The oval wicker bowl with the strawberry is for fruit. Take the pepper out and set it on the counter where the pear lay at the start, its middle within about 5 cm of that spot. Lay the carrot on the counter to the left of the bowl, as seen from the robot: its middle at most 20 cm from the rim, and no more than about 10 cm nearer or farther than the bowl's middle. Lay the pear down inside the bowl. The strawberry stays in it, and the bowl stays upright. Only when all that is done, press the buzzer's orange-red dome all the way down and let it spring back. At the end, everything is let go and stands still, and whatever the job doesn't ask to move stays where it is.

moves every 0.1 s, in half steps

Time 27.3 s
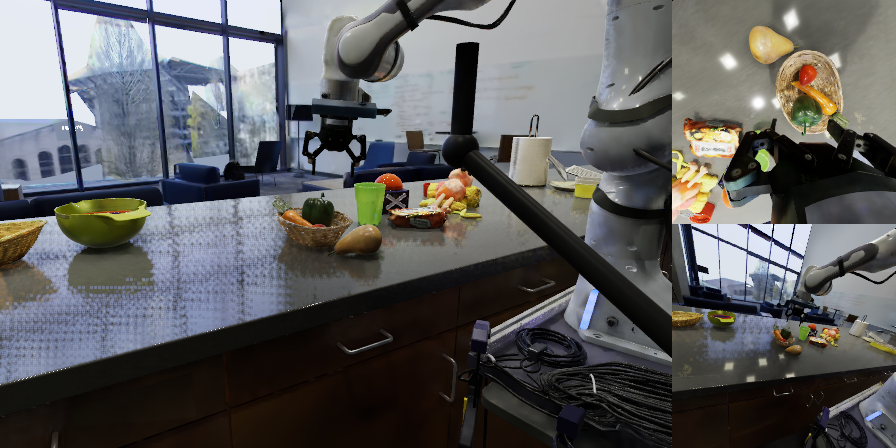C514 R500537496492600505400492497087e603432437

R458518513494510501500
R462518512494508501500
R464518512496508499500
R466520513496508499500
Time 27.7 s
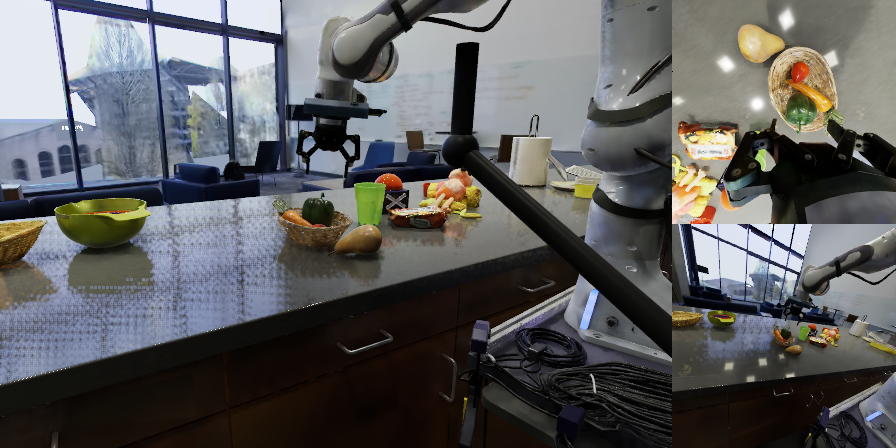C514 R497537497491600505400491500087e601433439

R471520510496506499500
R476520507494504499500
R482520506
R484518507
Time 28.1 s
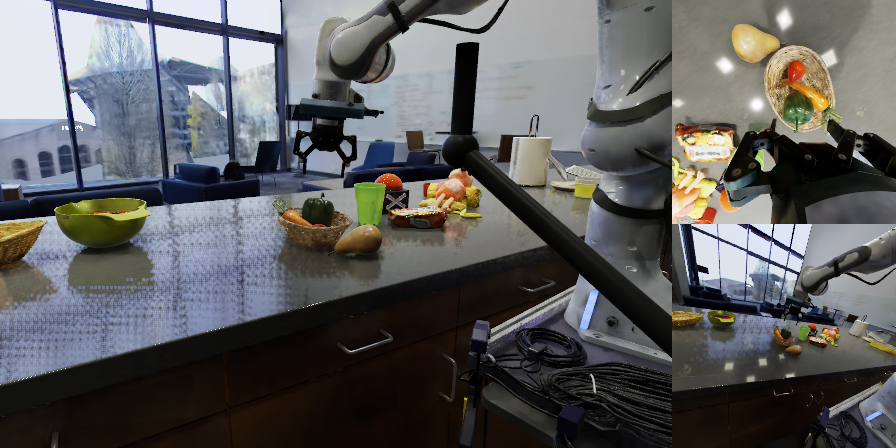C514 R495537498491599505400491503087e600434441

R487518505
R487518505
R489518504
R491514504
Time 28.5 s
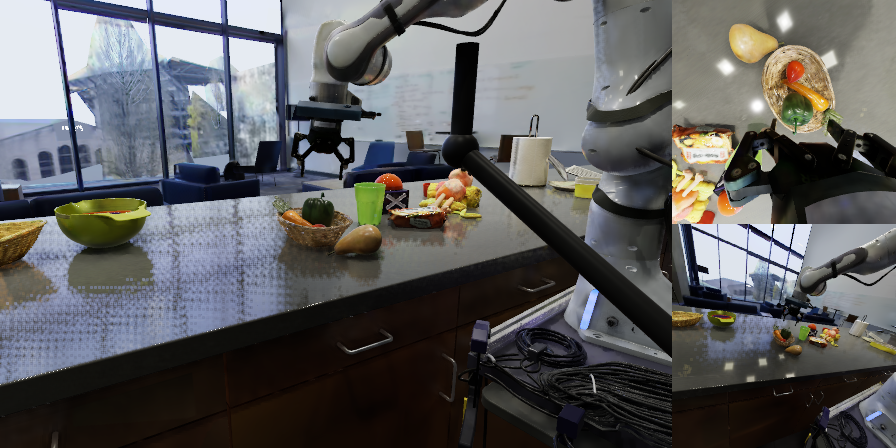C514 R493539498491600503400491503087e599435442

R495508503
hold
R502496500
R502494499
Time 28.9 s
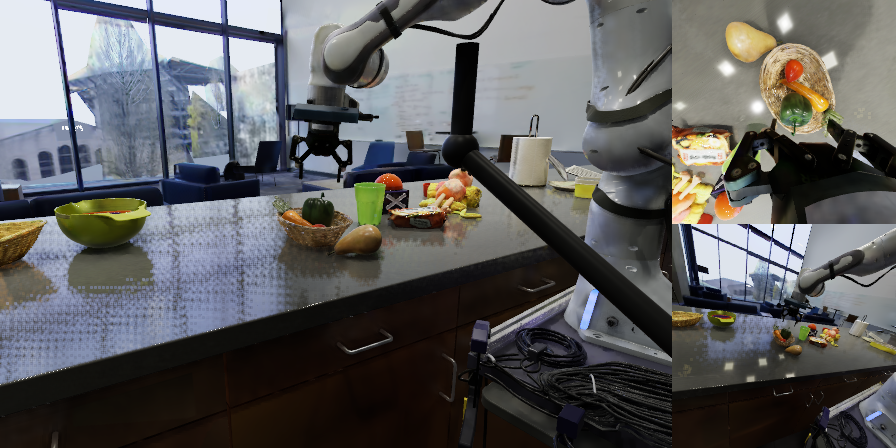C514 R492540499492600502400492503087e597436444

R504494499
R505496497
R507496497
R507498497
R507498497
R507498497
R507498497
R505498497
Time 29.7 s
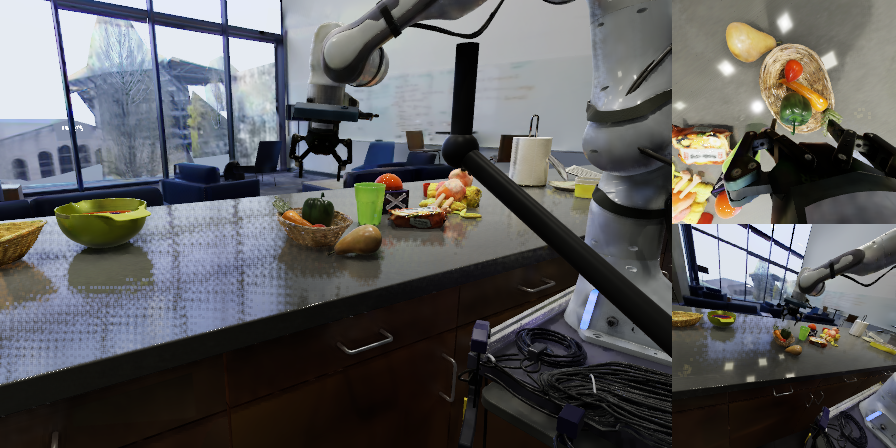C514 R492540499492600502400492503087e598436443

R505500497
R504502499
R502502499
hold
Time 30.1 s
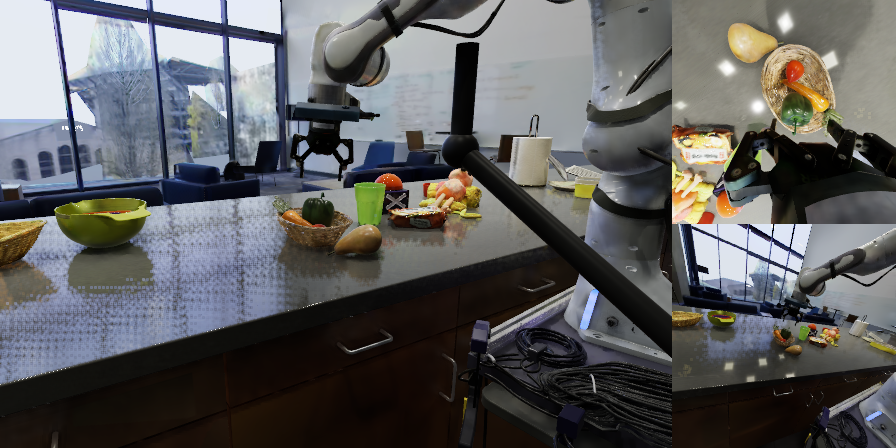C514 R493540499492600502400492503087e598435443

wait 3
R498506501502500500500
R498512500502500499500
R496518499504500499500
R496522501507500497500
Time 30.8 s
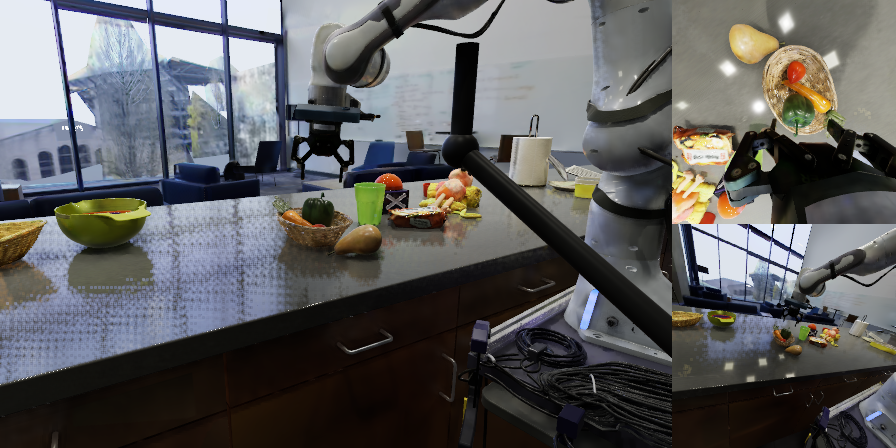C514 R494540498493600502400493504087e598435443

R493522503506500499500
R491524504506500499500
R488526506
R488528507506500499500
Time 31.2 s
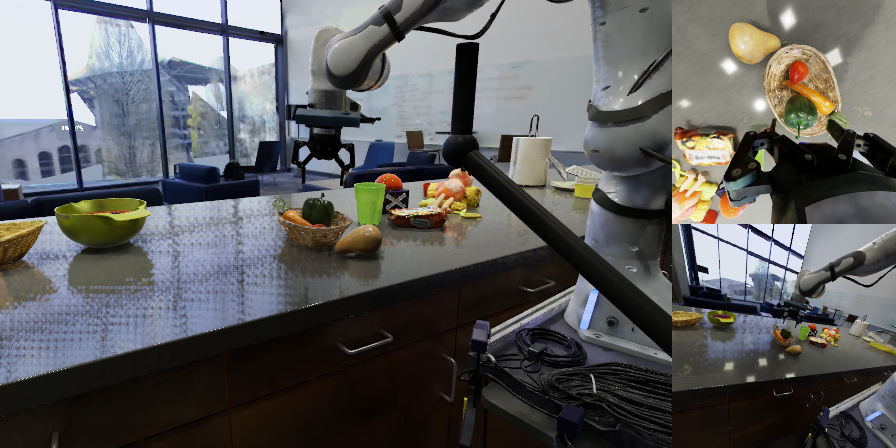C514 R494543497494600505400494504087e598435443

R486530507
R486528507504500499500
R484530509
R484530509
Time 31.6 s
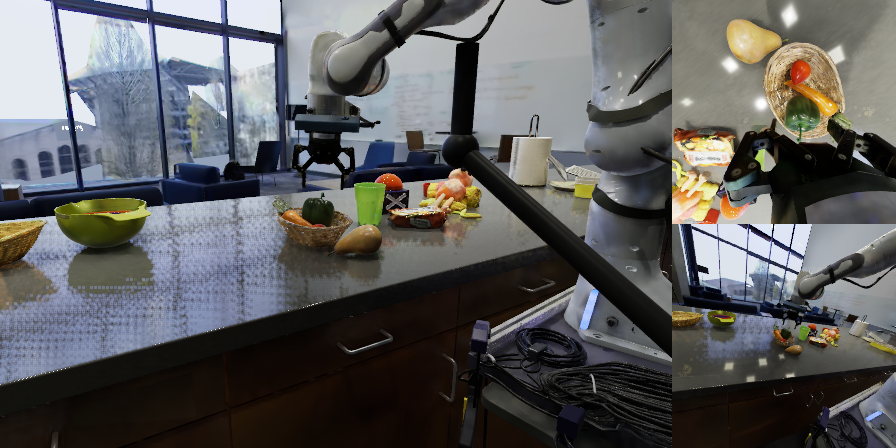C514 R495545497496600506400495504087e597436443

R483532510
R484532509
R484530509
R484530509
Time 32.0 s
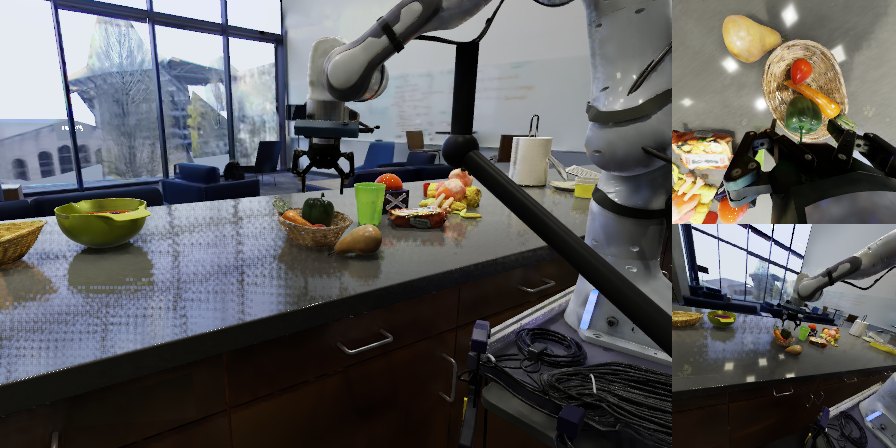C514 R494548497496600506400496504087e596437444

R484530509
R484532509
R484532509
R484530509
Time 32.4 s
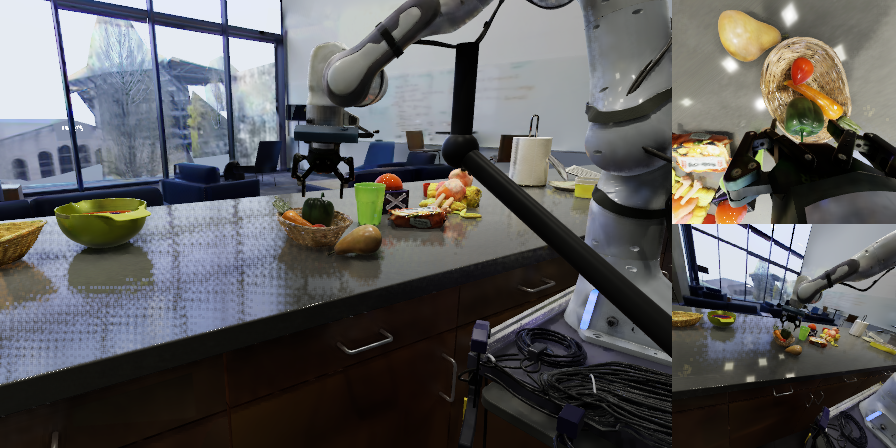C514 R494550498496600506400496504087e595437445

R484530509
R484530509
R484532509
R484532509
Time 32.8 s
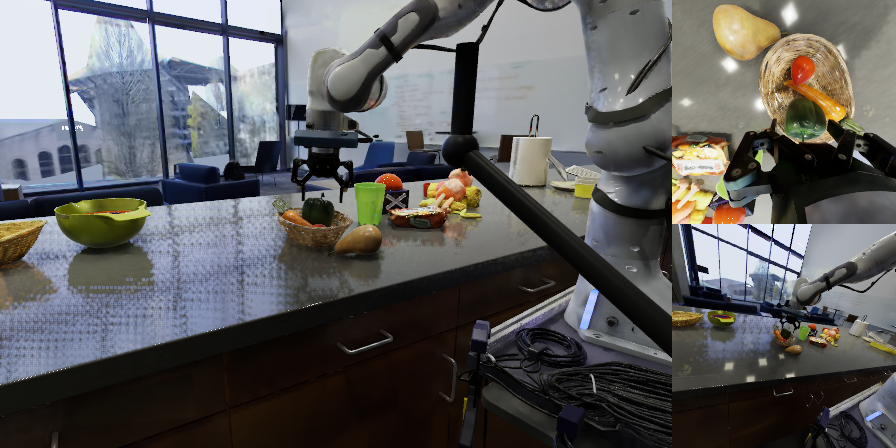C514 R494553498496600506400496504087e594438446

R484530509
R484530507
R484532507
R486532507
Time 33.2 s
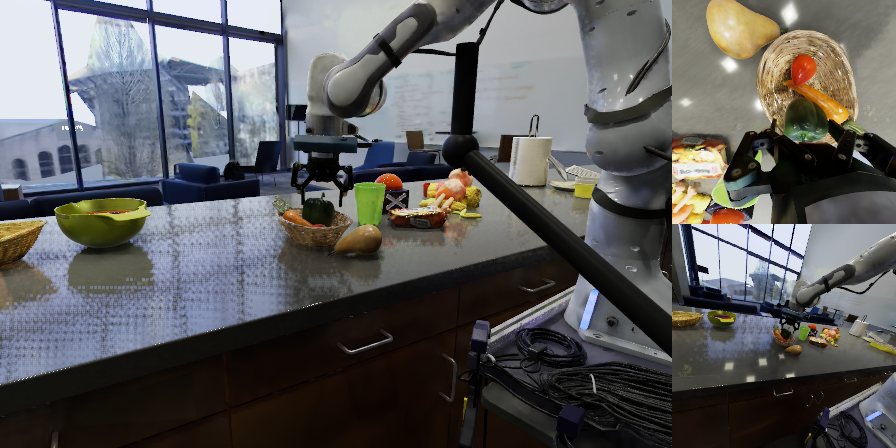C514 R494556498496600506400496504087e593439447

R486534507
R486532509
R486526507
R486520507
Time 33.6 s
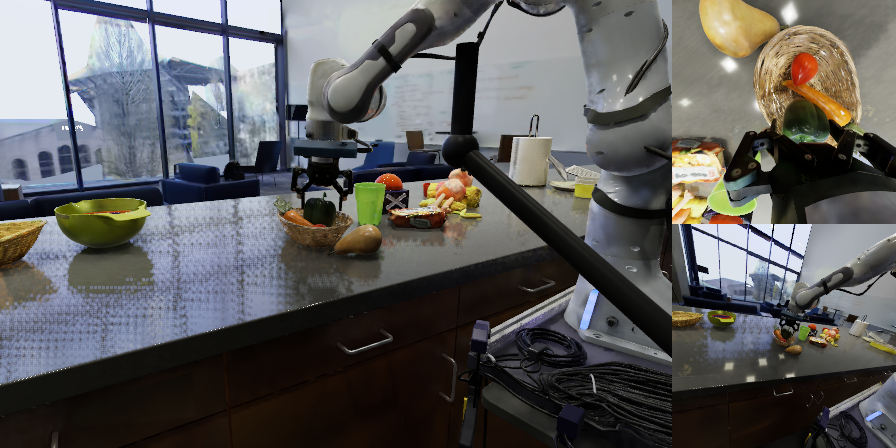C514 R494558498496600506400496504087e592440448

R486516507
R486514507
R486514507
R487512505
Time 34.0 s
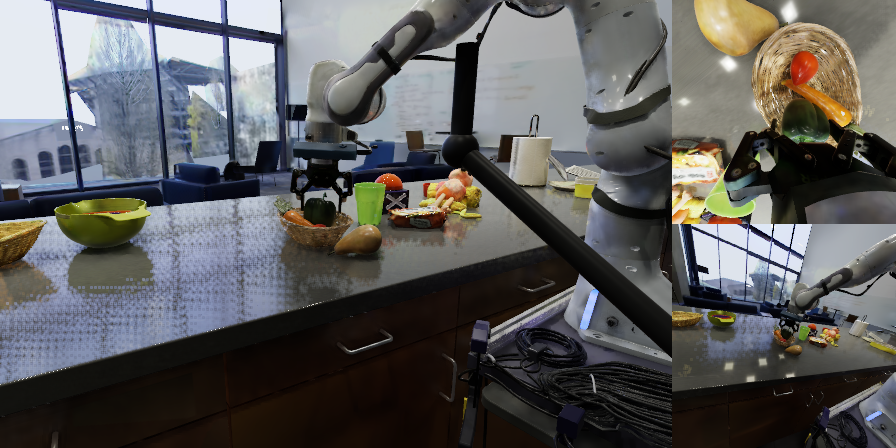C514 R493559499495600507400495504087e592440448

R489508504
R491502504
R493498504
R495496503
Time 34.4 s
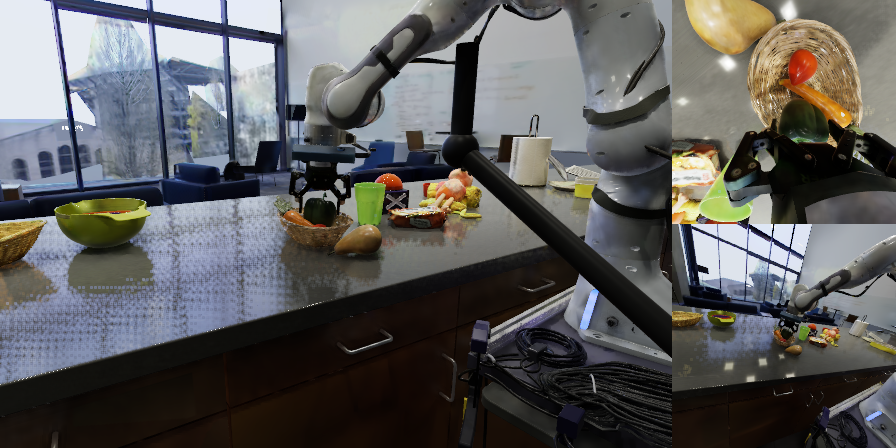C514 R492560499495600507400495504087e591441449

R498496501
hold
hold
hold
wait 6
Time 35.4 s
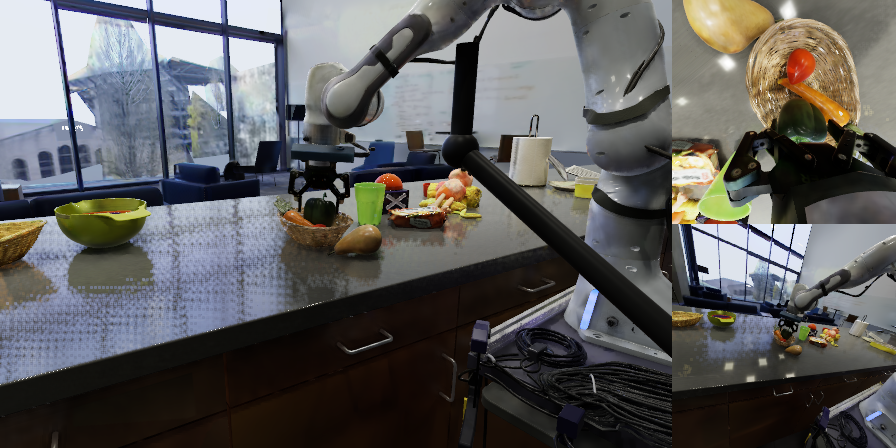C514 R492560499495600507400494504087e591441449

R502500499500500498460
R502500500500500498460
R500500500500500500460
R500500500500500500460
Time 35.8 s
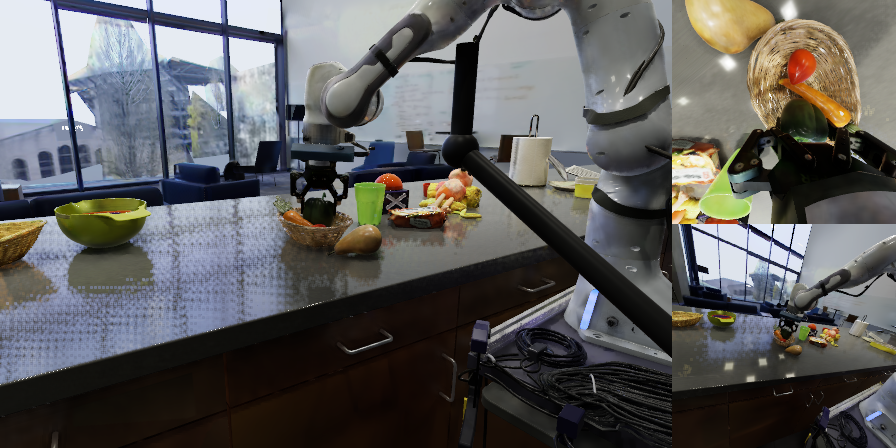C514 R492560499495600507400495504074e591441449

R502502500500500500460
R502502500500500500460
R502502500500500500460
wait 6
R500472498
R500444498
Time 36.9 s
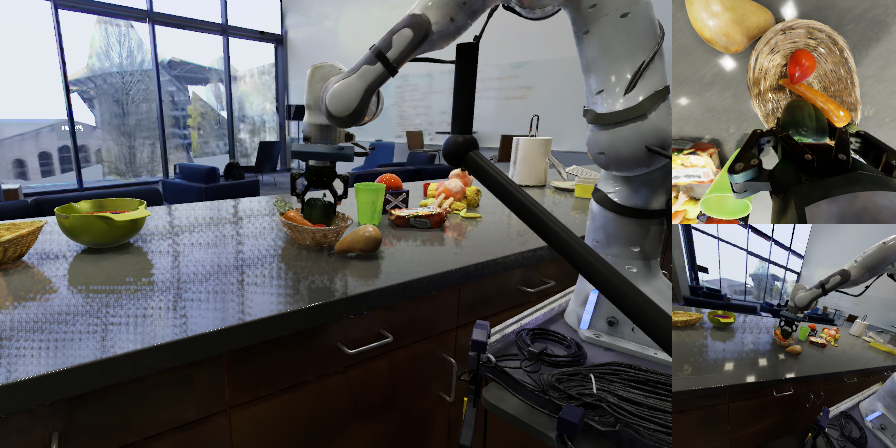C514 R492560499495600507400495504074e591441449

R523414491506492499490
R543388483513484499490
R569400469515480497490
R594422458515480497490
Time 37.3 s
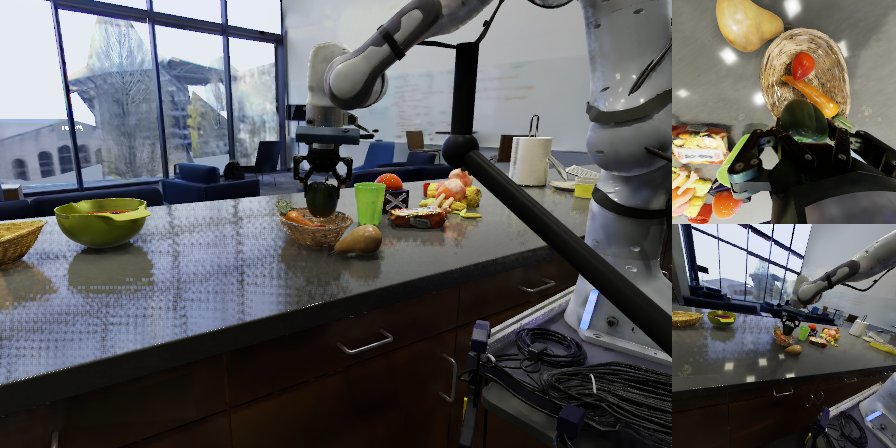C514 R495549499496599512400496499074e596436443

R603450454513482497490
R611470454513484499490
R611480456512484501490
R606484461512486503490
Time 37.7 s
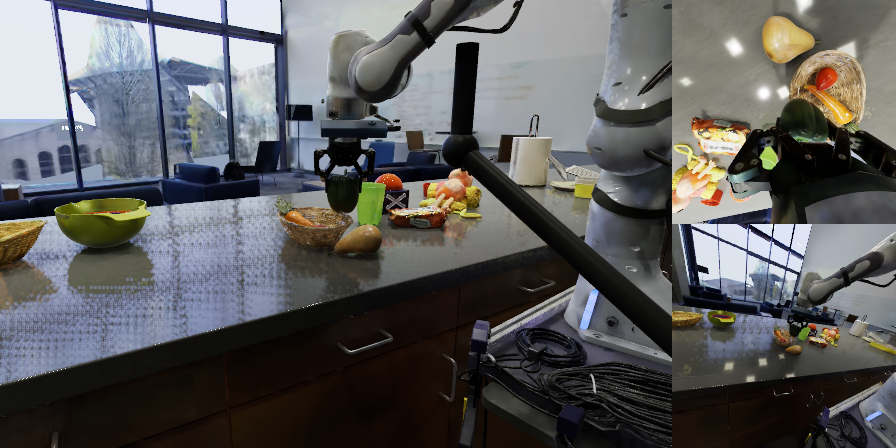C514 R509545493498599516400499492074e606431433

R605484463512484503490
R605484463514484503490
R601484464514484503490
R603486462513484505490
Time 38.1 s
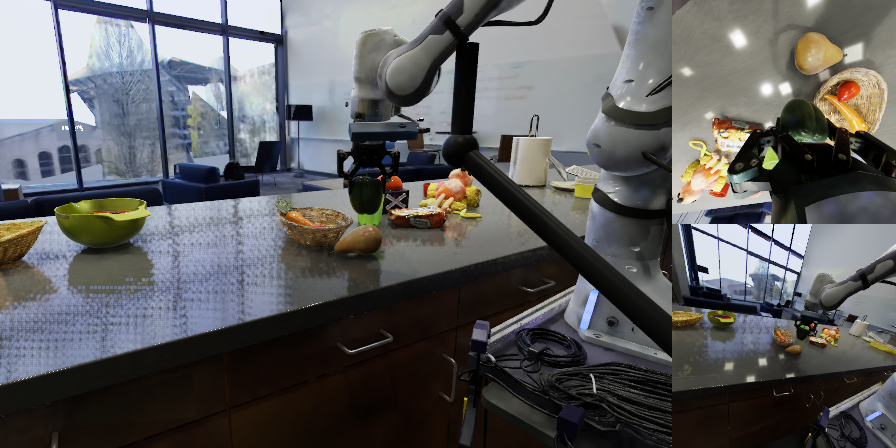C514 R522545488498598521401501486074e616428423

R603488462513484505490
R599490463513486505490
R597500463513484505490
R591508461513482505490
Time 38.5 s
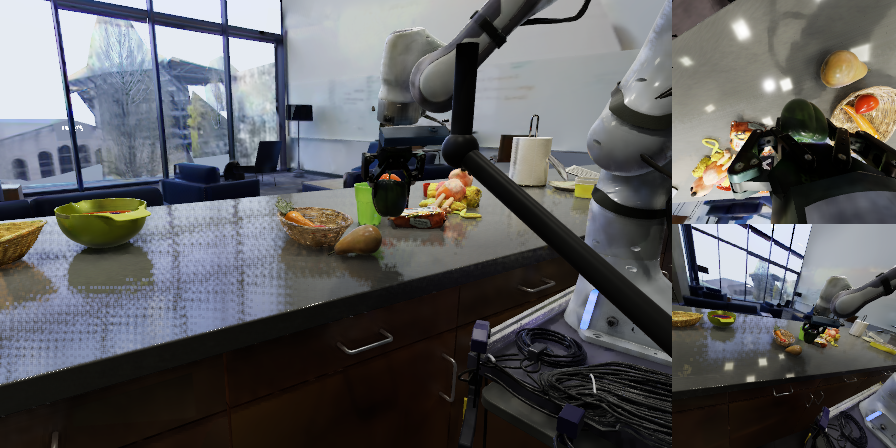C514 R535546484498597525402503481074e625428413

R584512466514482503490
R564508474513484505490
R547514484514486503490
R531518491514486503490
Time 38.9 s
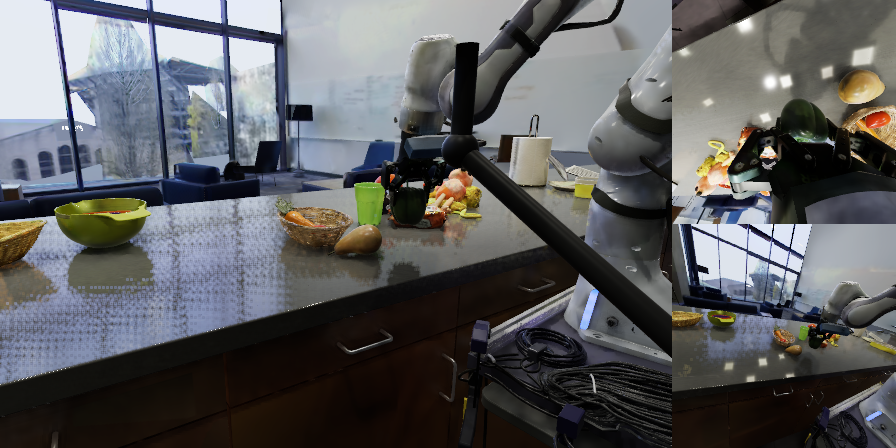C514 R544550480496596529403504476074e632429406

R522522495512486503490
R517522498512488503490
R512518501512490503490
R512514503510492502490
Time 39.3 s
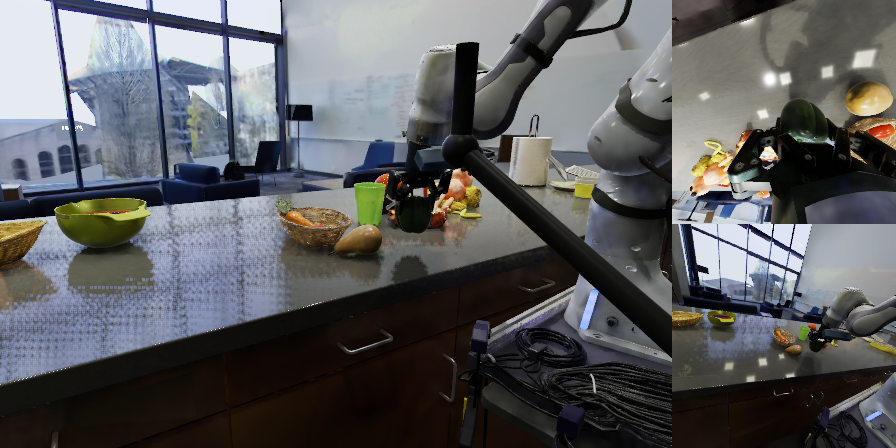C514 R547554479495595532405505470074e632429406

R509510504510494502490
R509510504510494502490
R507510506510496502490
R507508506508496502490
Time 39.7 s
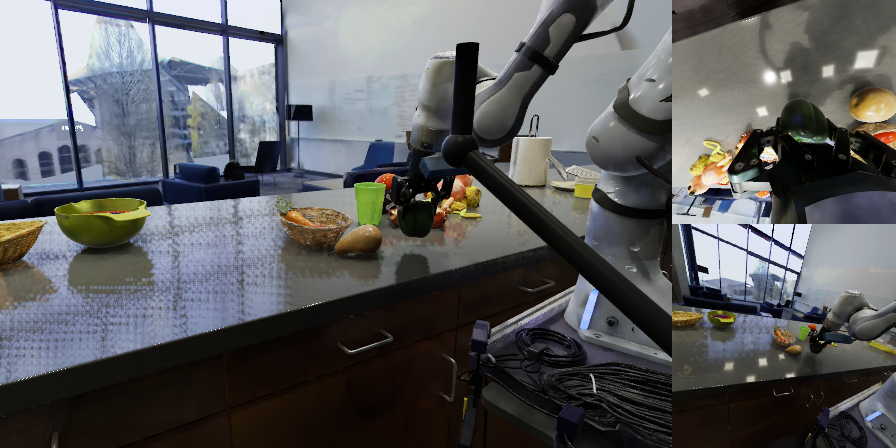C514 R548557478494594533405506468074e632429405

R503504507507498504490
R501500506505498503490
R498498508505498503490
R498496508505498503490
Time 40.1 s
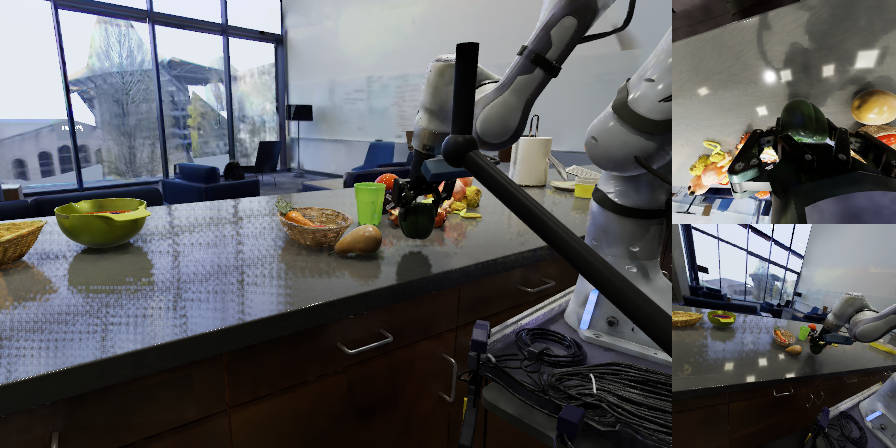C514 R549557478494594534405505468074e631429405

R498496508505498503490
R501498506
R501498502
R501496502
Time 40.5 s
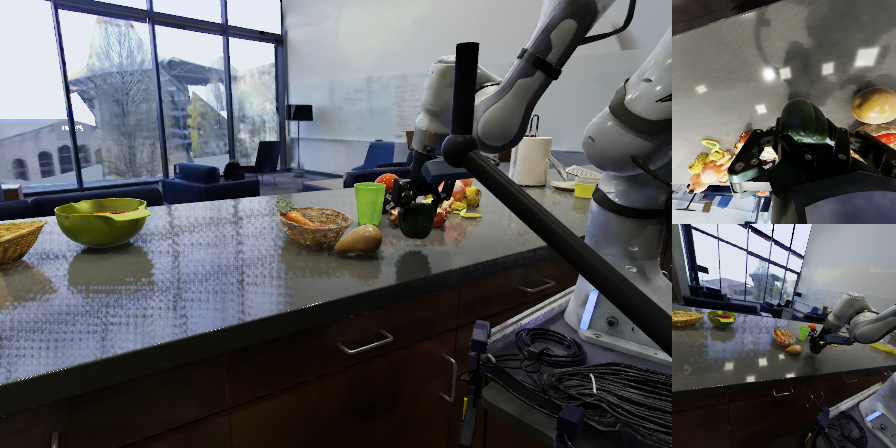C514 R548557479493593535406505467074e631429404

R502496500
R502496500
R502496500
hold
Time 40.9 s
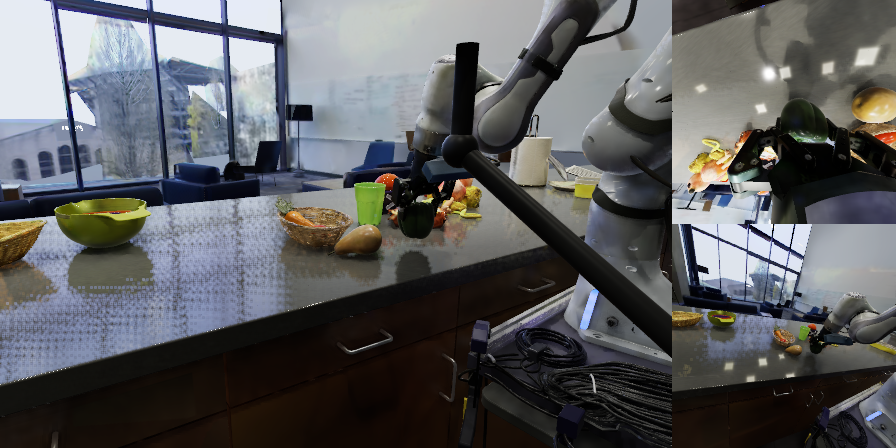C514 R548557479492593536406505467074e631429403

hold
hold
hold
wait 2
R498512500
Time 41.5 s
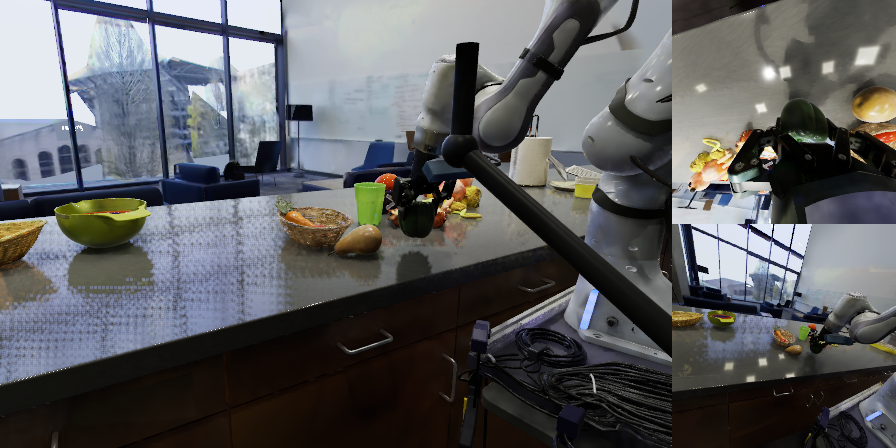C514 R549557479492593536406505467074e631430403

R498522500
R498526500
R498530500
R496526499
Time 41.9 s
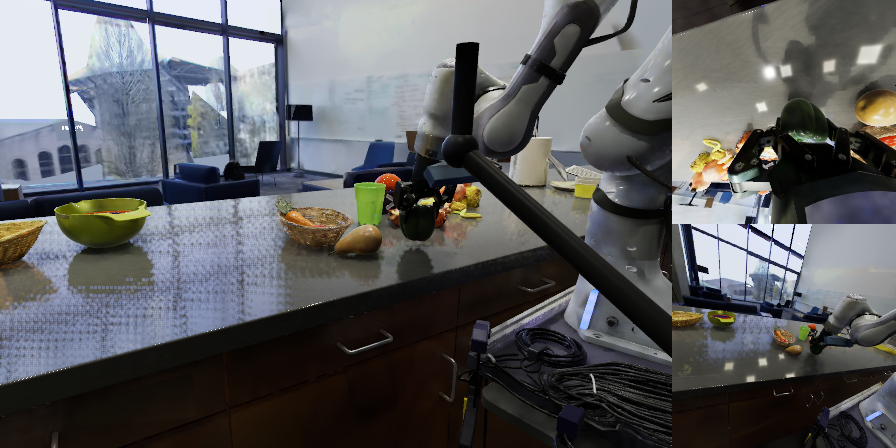C514 R549559479492592537406506467074e629429403

R494522499
R492516500
R492512500
R492512500496500499514
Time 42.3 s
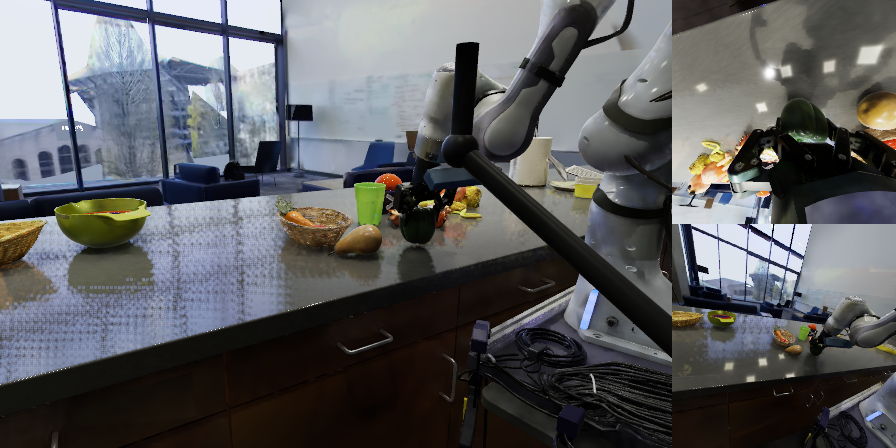C514 R550560479493593537406506467074e628429404

R492514500496500499513
R492512500498500500513
R491510502498500501507
R491508502
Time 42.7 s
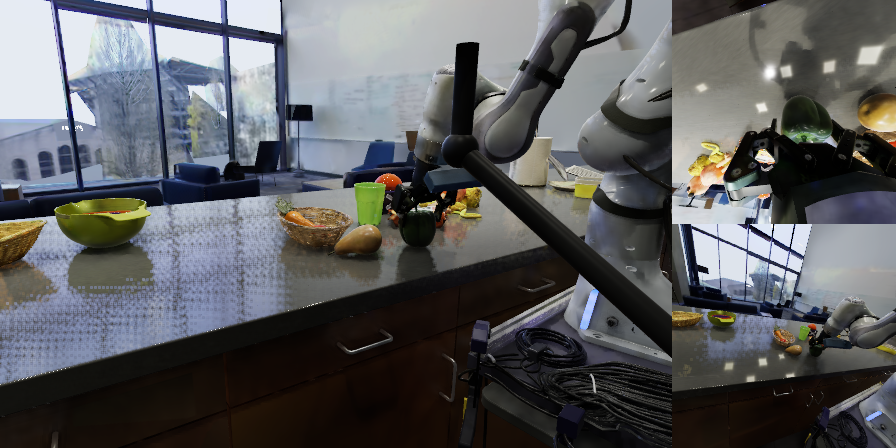C514 R549561479493593537406505467087e627429404

R491506502
R494476501
R494448501
R494406501
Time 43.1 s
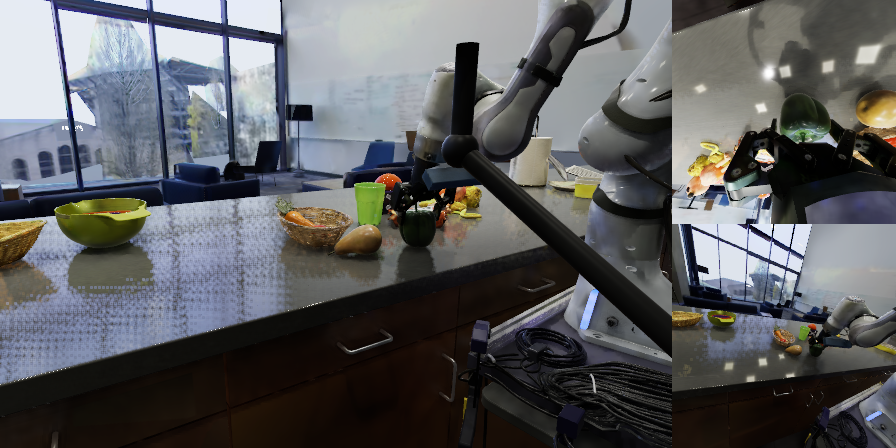C514 R549560479492593537405504468087e627429405

R499374498
R480386497494486499500
R462412497489472502500
R440452501485468501464
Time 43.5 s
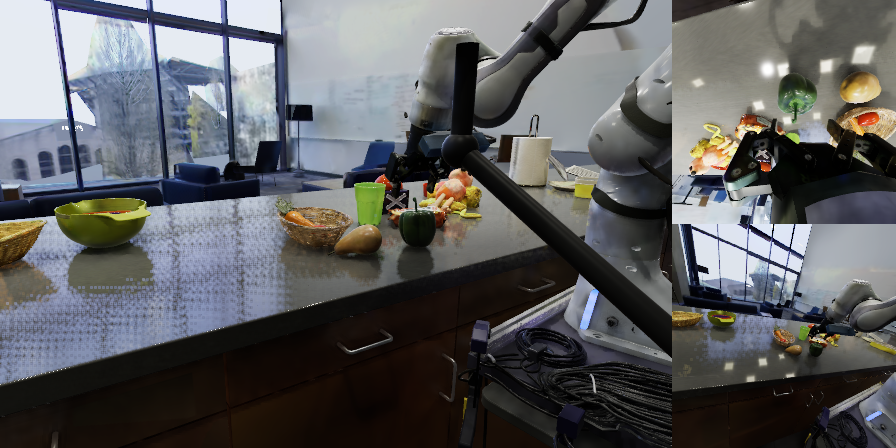C514 R544544481489592536407504462085e638431401

R424482507484470500464
R418500510484474498467
R405510513482476498477
R396514515482476498486
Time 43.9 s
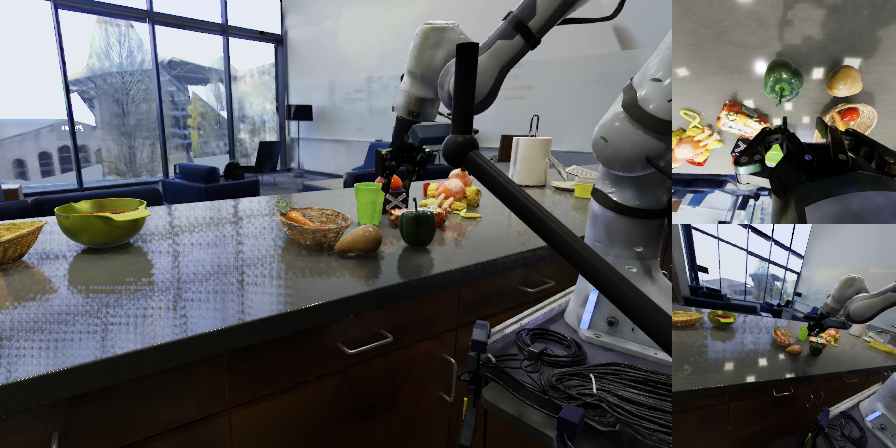C514 R534541483485594531413502452052e634429408

R396514517484478500500
R393512518484474500500
R391512520484472500500
R397510519484472500500
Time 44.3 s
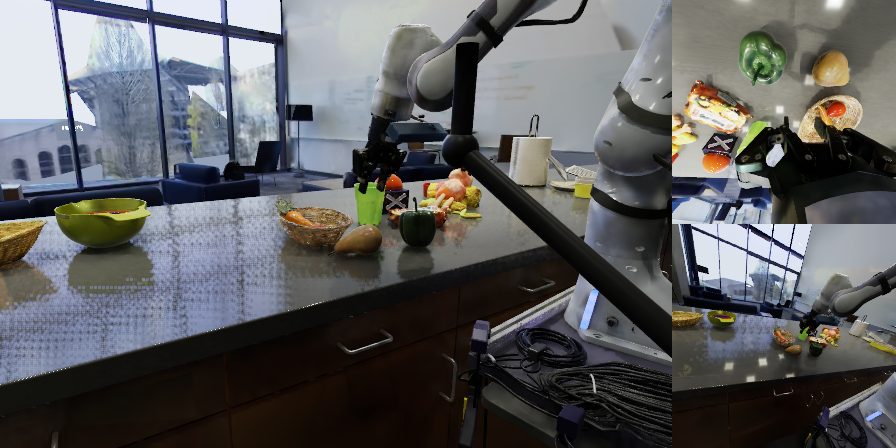C514 R521542486481595525419499442050e623428419

R395510521485470501500
R395510521485470501500
R399510520485470501500
R397510519484470500500
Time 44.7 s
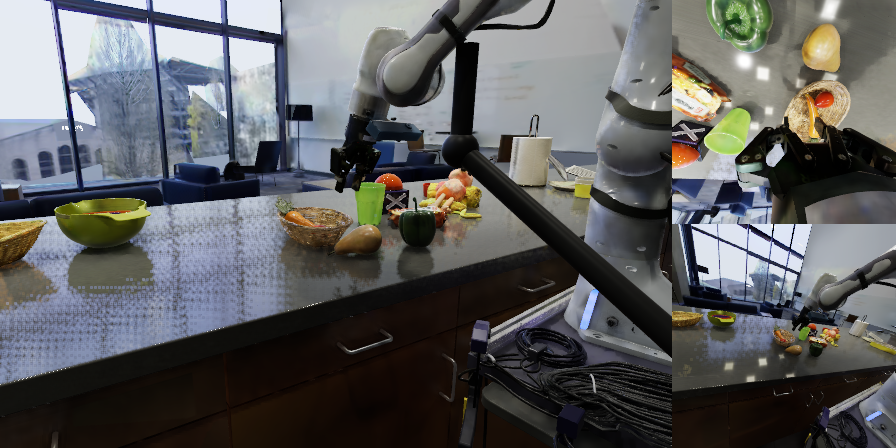C514 R509542489477596519426495433050e615428426

R399510520484470500500
R404508517484472498500
R427508512488478497500
R437508508488480497500
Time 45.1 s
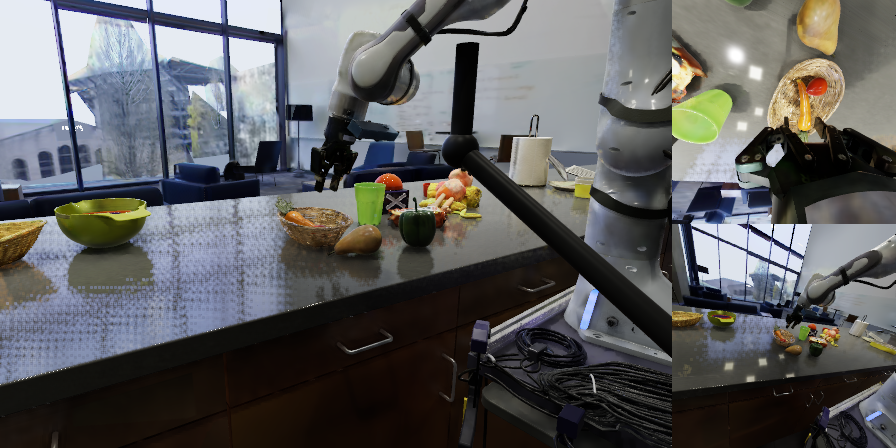C514 R495543493475596511435491425050e604431434

R446506504490482498500
R451504501490482500500
R455502498490484500500
R462502497490486498500
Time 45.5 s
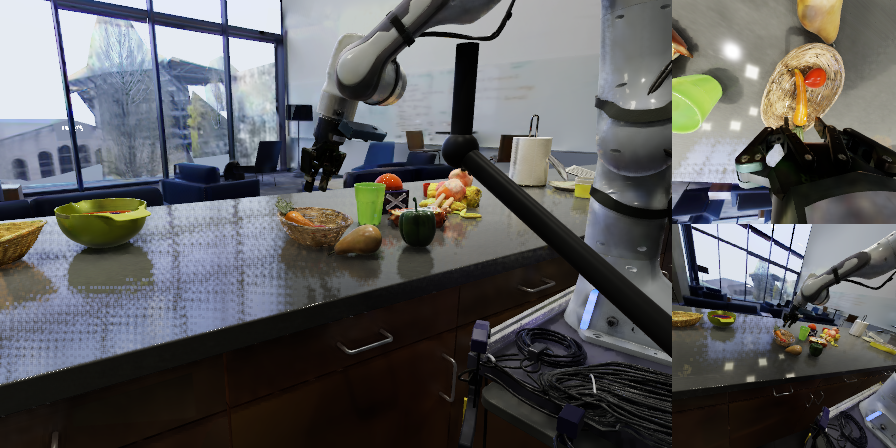C514 R490544495474596508439490421050e600433437

R466502494490488498500
R471502493490488498500
R471502491490488498500
R473504492492488498500
